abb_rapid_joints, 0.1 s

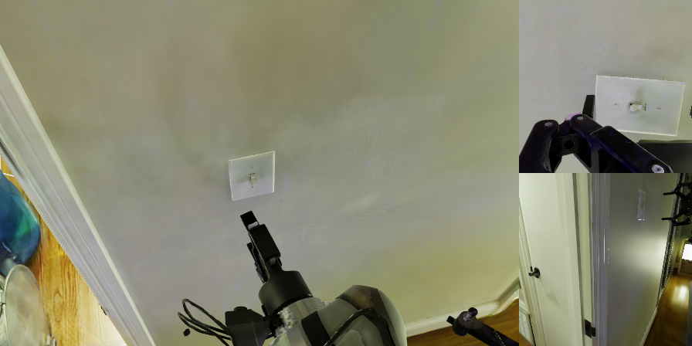R joints 37 -20 -48 -144 134 142 -73, 599 -36 325, 95 32 -7, 5 9 99, 83. Camera 161 -10 1103, 58 -6 -82, -10 -99 0
MoveAbsJ [37.0,-20.2,-48.2,-144.2,134.4,141.8,-72.6], vmax, fine, tool0;
g_MoveTo 82.9;

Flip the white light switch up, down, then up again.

MoveAbsJ [37.4,-16.0,-48.7,-142.1,141.6,138.7,-74.4], vmax, fine, tool0;
